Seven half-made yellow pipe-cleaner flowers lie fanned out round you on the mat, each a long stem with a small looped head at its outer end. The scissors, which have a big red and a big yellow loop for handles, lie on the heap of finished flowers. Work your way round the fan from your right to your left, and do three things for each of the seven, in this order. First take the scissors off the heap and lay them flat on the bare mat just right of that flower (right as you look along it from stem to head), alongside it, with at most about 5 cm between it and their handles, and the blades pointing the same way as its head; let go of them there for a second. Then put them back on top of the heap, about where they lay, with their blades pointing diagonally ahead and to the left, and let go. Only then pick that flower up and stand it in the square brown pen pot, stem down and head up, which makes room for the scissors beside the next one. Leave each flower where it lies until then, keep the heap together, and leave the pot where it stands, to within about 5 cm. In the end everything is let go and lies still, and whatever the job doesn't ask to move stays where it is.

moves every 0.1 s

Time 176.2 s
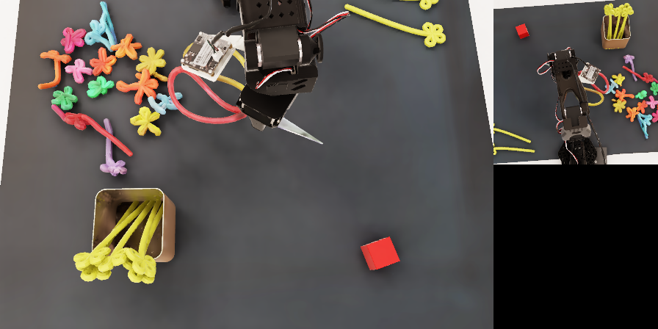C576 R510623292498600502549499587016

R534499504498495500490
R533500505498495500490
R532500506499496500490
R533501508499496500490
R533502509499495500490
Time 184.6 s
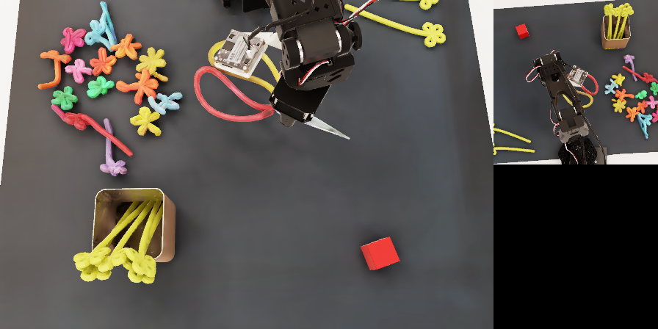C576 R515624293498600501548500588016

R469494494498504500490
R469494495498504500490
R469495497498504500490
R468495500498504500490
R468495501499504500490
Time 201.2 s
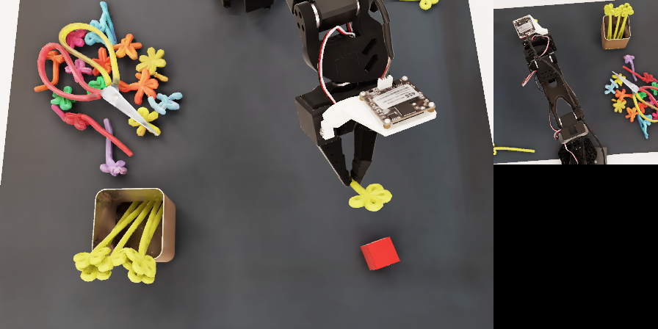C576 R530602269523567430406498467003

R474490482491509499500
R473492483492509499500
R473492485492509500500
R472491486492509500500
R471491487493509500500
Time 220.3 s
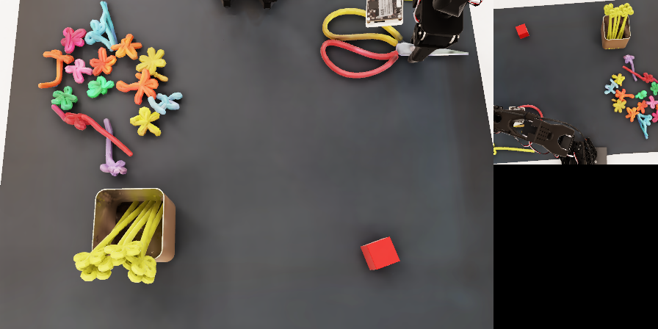C576 R559636321498600499510501600016

R499474496
R499467493499501497490
R493471485498503496490
R485481481498504497490
R478487480499505498490
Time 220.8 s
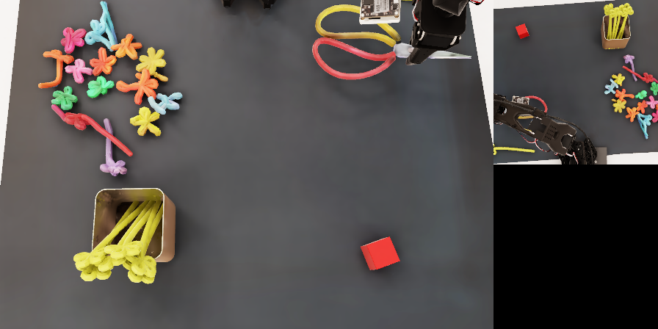C576 R554627314500600499514502599016

R476490481499504499490
R475490481499505499490
R475491482498506498490
R476491483498505498490
R476492483498505498490
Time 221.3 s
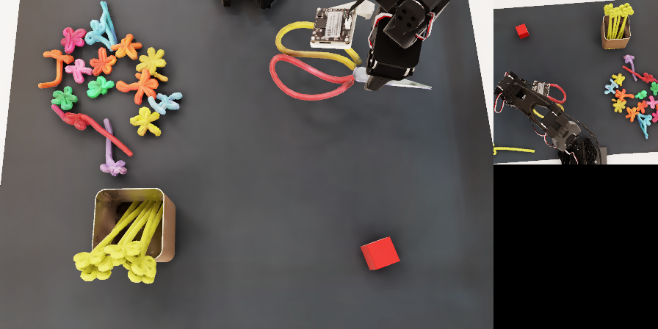C576 R540625304498600500522501597016

R475492483498506498490
R474493484498506498490
R473493485498506498490
R473493486498506499490
R472493487497506498490
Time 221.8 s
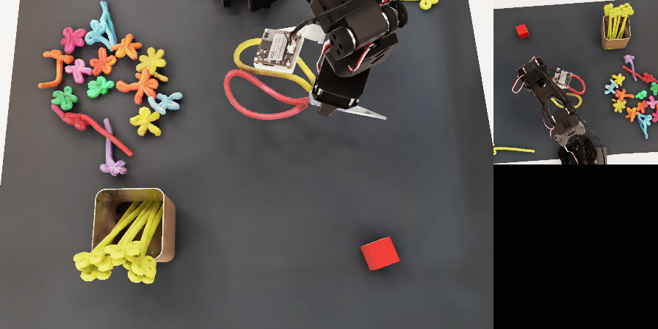C576 R526624296498600500532500595016

R472494488497506499490
R471494490498506499490
R471494491497505499490
R470494493497506499490
R470494494497506500490
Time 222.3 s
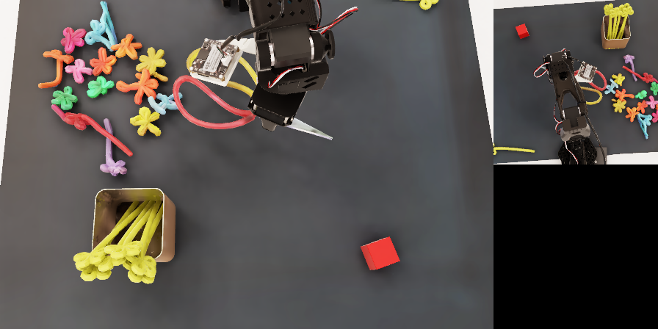C576 R509624292498600501541500591016

R469494496497506500490
R469494498498506500490
R469494500498506500490
R470495501498506500490
R470495502498506500490
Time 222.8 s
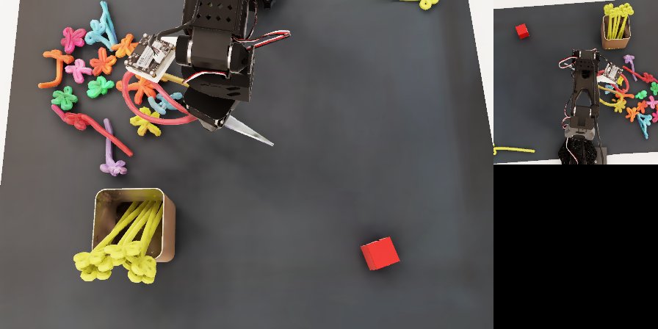C576 R493624292499600502550499586016

R469494503498506500490
R469494506498506500490
R470494506498506501490
R470494507498506501490
R470493507498505501490
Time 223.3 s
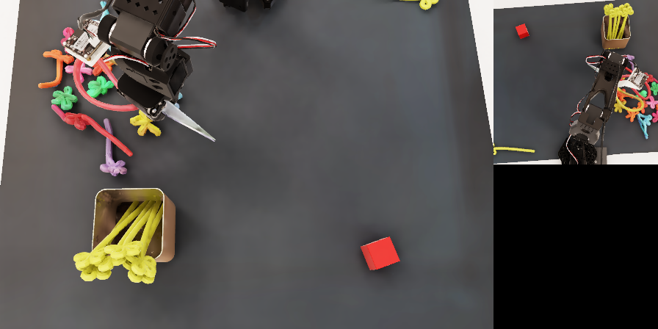C576 R477624295500600502559499581016

R470493509499505501490
R471493510499506501490
R474497510498506501490
R478500509498504501490
R484500506498502502490
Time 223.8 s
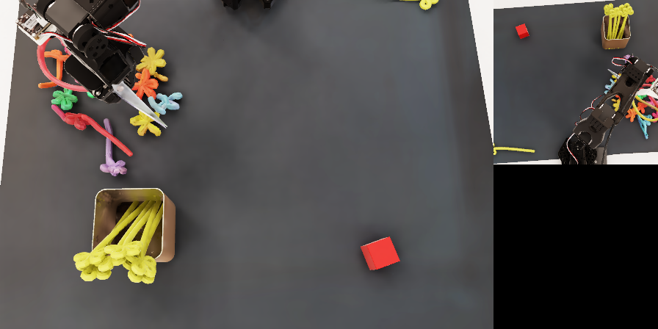C576 R464625301502600504565496576016

R492502502498501502490
R497506498498500502490
R498506498
R499504499
R498502499498501502490
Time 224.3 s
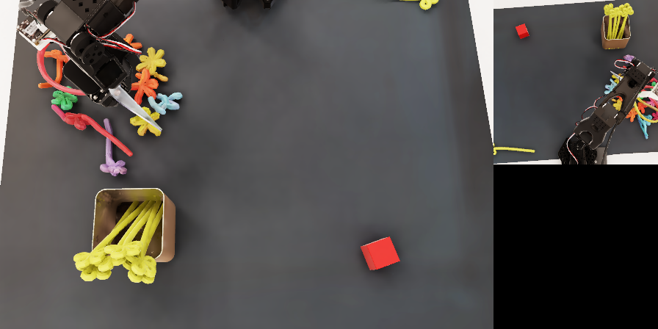C576 R462629301502600503566497575016

R498502498498500502490
R499502498498500502490
R499502498
R499500498498500502490
R499497498498500502490
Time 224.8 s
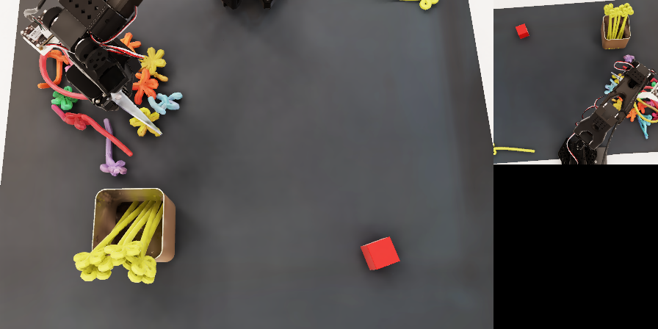C576 R462632301501600502566498575016

R499496498
R499496498
R499496498
R499496498
R499496498
R499497498
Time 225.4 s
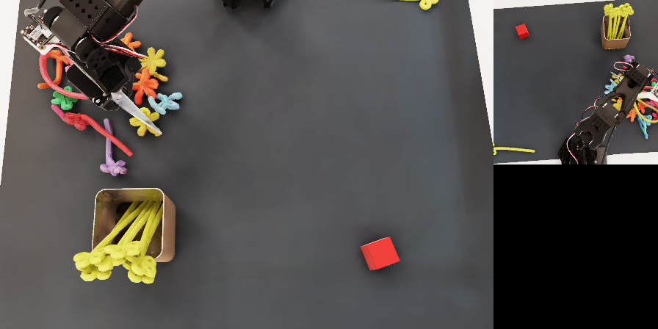C576 R462632301500600501566499575016

R499497499
R500498499
hold
hold
hold
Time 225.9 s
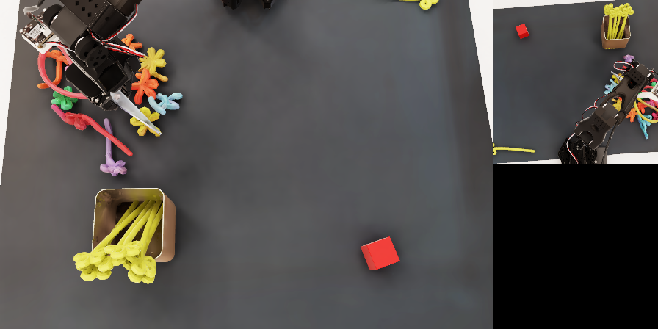C576 R462632301500600501566499575016

R500500500500500500514
R500499500500500500509
R500491499499500501506
R501484499
R509480495500493500493
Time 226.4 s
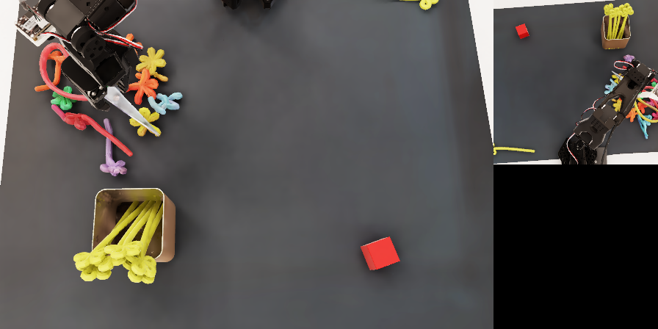C576 R462627300499600500565501576023

R515481491499487501493
R521490490500483501495
R523498491500481500500
R525502492501480500500
R525503493501480500500
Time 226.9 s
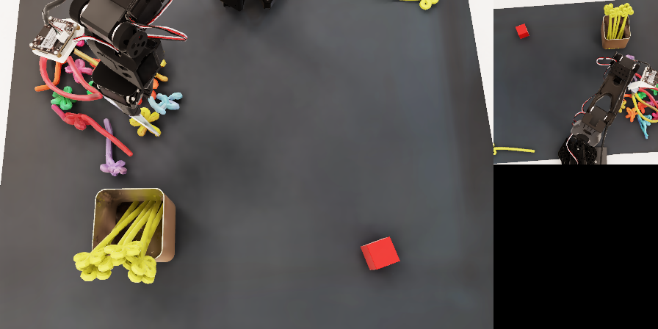C576 R473622296497600497540504592018

R525503494500479500500
R525502495500480501500
R524502496500480501500
R523503496500480501500
R523502497500480501500
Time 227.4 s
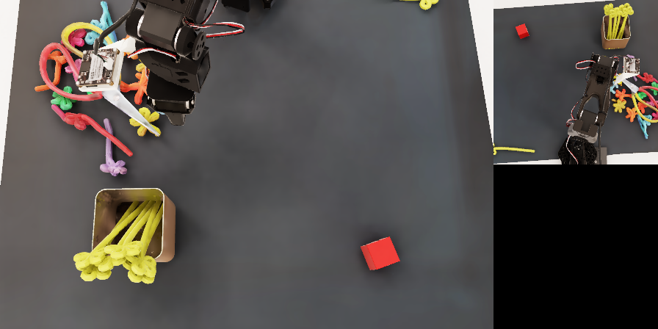C576 R485623293497600495505505600018

R523502498500480500500
R523502498500480501500
R523502498500480501500
R522502499500480501500
R522502499500480501500
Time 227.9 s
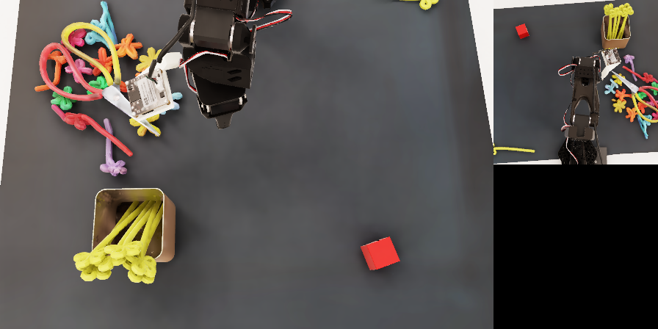C576 R497623293498600493469506595018

R522502500500480501500
R522502501500480501500
R522502502500480501500
R522502502500480501500
R521501502499480501500
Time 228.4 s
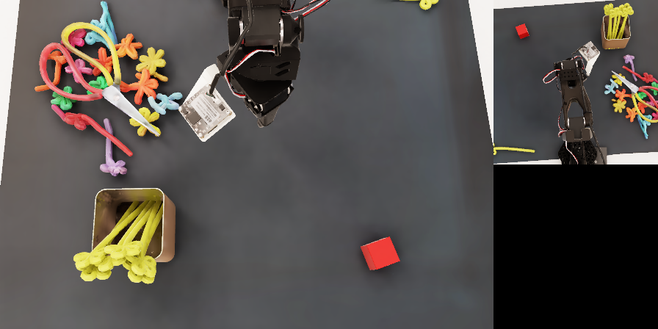C576 R508624293499600491438507578018

R521501503499480501500
R521501504499480501500
R521502505500480501500
R520502506500480501500
R520502506499480501500
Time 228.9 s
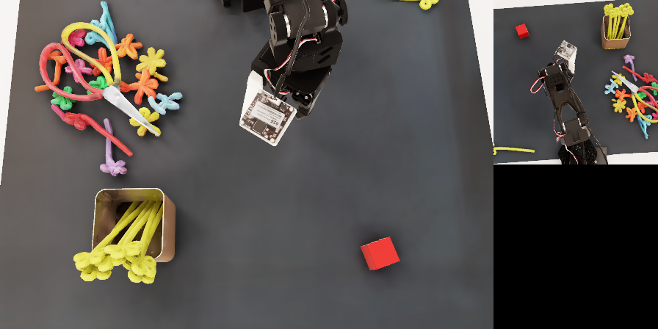C576 R518624296501599489415507552018

R520501507499480501500
R520501508499480501500
R519502509499480501500
R519502509500480501500
R518501510500480501500
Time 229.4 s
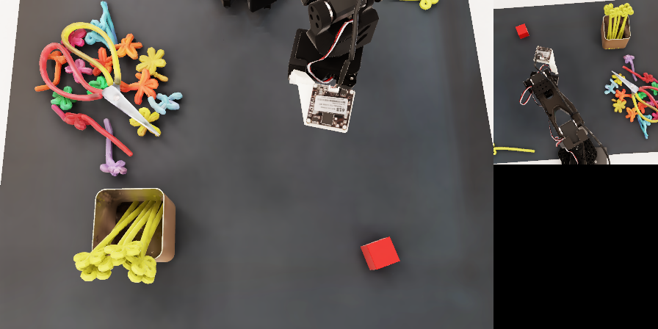C576 R528624300504599488402506518018

R518501511499480501500
R518502512499480501500
R518502513499480500500
R516502514499480501500
R515502514499480501500
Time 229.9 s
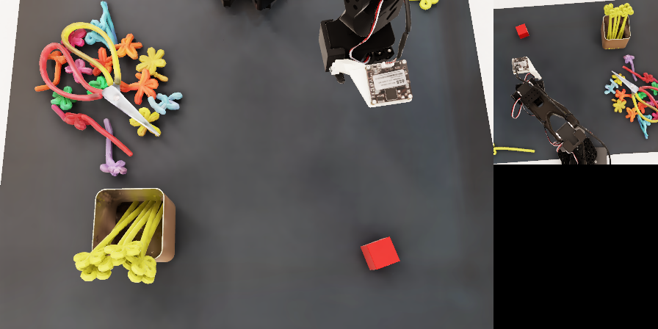C576 R537625306508599488402506483018

R515502515499480501500
R514502516499480501500
R513503516499480500500
R513503516499480500500
R512502517499480501500
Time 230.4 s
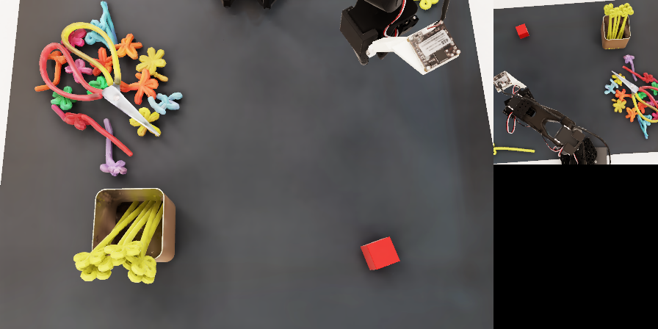C576 R544625315511599489414504450018

R511502518499480501500
R510503519499480500500
R509503519499480500500
R508504519499480500500
R508504519499480500500
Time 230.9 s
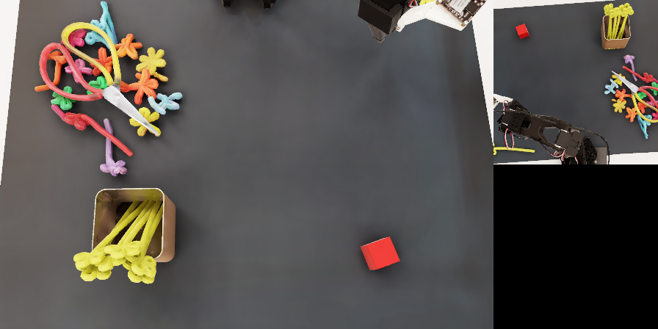C576 R548626323514599491434503425018

R506504520499480501500
R505503520499480500500
R503502512499488500500
R502502511499489500500
R502503513499487500500
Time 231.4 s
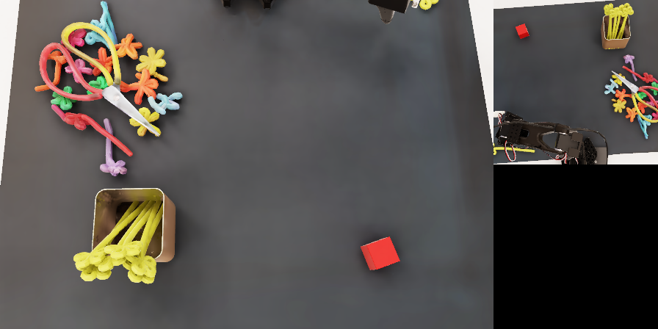C576 R551627332517598493459501409018

R502503513499487501500
R501502507500493501500
R500502506500494500500
R500502508499492500500
R500503509499491501500
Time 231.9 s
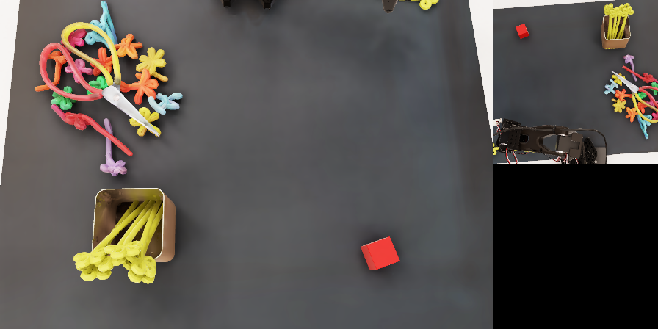C576 R551628336518598494472500404018

R501502508499492500500
R500502508499492500500
R500502506500494501500
R500502503500497501500
hold
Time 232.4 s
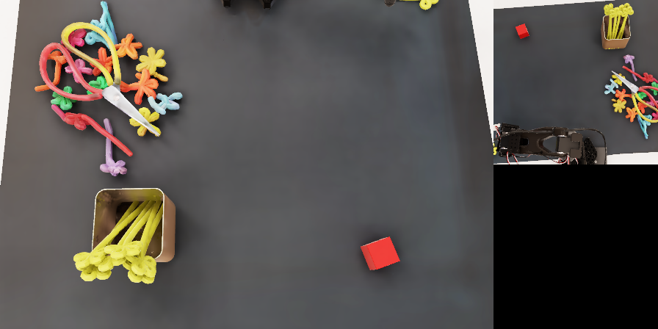C576 R551628338519598495480499402018

hold
hold
R504504504500496505500
R509507508501494508500
R512511510501493511500
R511513511501493514500
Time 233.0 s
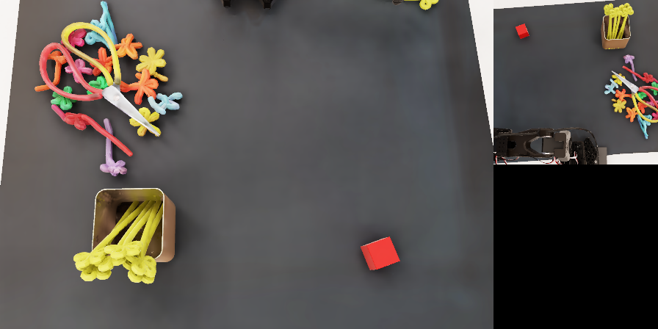C576 R555632342507600497488498401018

R507514508501495510500
R504514505500497505500
R500514502500499503500
R500512501
R499508500500500501488
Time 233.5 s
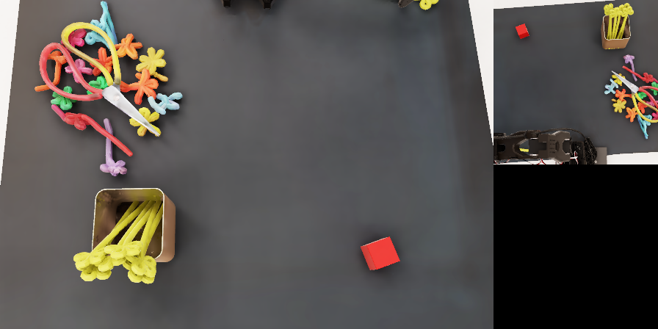C576 R558636344503600498492498400016

R498505500500500502488
R496505500500500503493
R497504499
R497504499
R497504500
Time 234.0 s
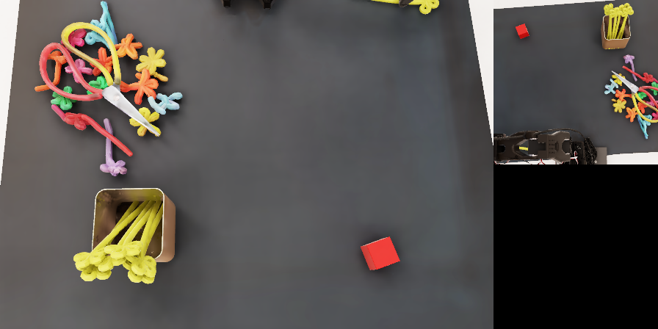C576 R558637344503600498493498400003

R497503500
R497496500
R498489499
R501480497500502497500
R505472495499503491500
R506472493499504487500
R505475492499504487500
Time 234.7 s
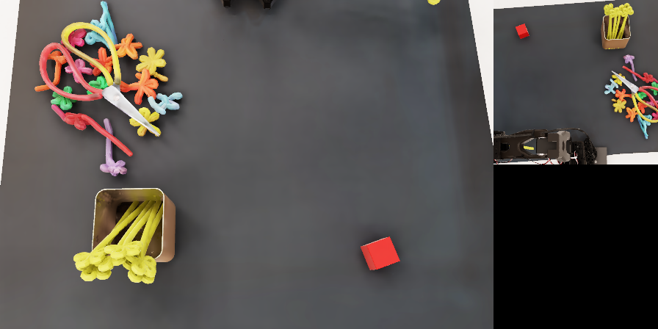C576 R558629343509600498490498400003

R502485495499503492500
R501493498500501496500
R501496499
R502495499
R502495499
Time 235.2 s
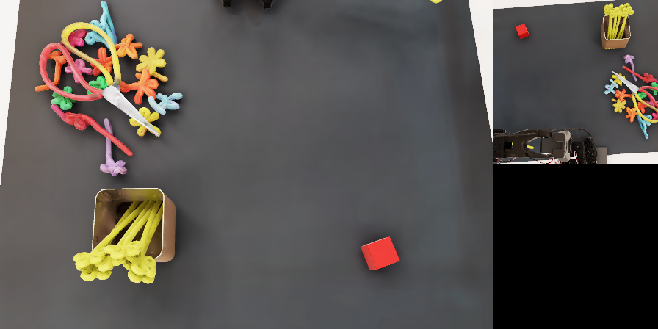C576 R558627341513599497488499401003

R501495499
R501496499
R501498500
hold
hold
R502497494500503498500
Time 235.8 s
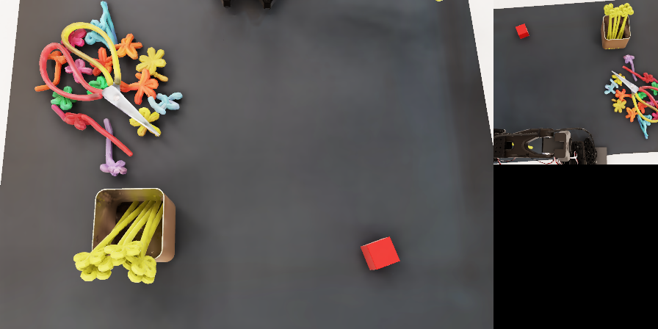C576 R559626341515599497487499401003

R503496489500505497500
R504494483499508495500
R505492480499509494500
R505490474498511492500
R506489470497511490500
